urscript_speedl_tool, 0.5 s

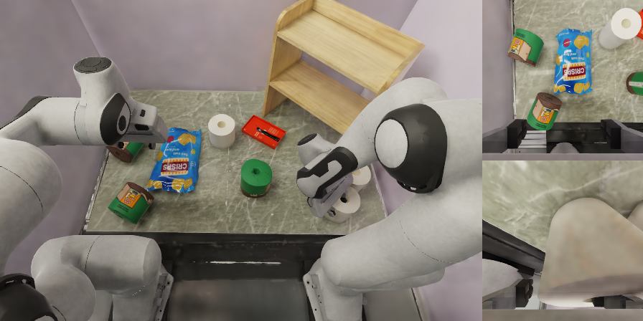R 361 858 329, 50 71 -50, 71 0 70, 60. L -288 636 426, -2 100 -1, 100 2 -2, 78. Camera 952, 2 86 51, 100 -3 0

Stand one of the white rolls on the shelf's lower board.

speedl(in_tool([0.002, 0.001, 0.000, 0.00, 0.00, 0.01]), a=5) # right
rq_move(127) # right
speedl(in_tool([0.000, 0.000, 0.000, 0.00, 0.00, 0.00]), a=5) # left
rq_move(0) # left
